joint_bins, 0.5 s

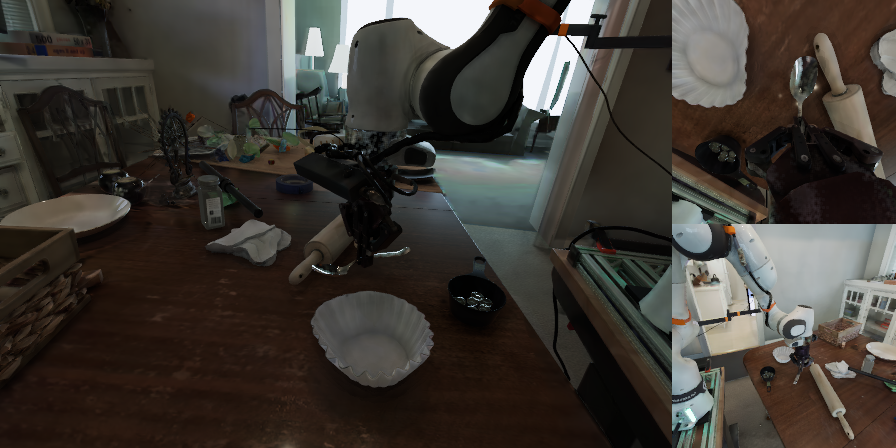R joints -21 18 22 -135 -14 150 145, 508 26 41, -1 0 -100, 74 -67 -1, 10. Camera 452 530 334, 19 -89 -42, -97 -23 5

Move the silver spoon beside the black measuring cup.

128 127 128 127 129 129 126 1
